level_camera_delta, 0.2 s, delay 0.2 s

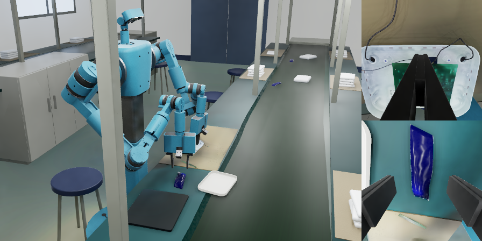R -3 796 1579, 0 100 -1, -99 0 11, 61. L 87 823 1911, -10 100 1, -42 -3 -91, 0. Camera 879, 0 34 94, 100 0 0

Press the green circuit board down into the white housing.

R500500500500500500499 L508522502500500497500
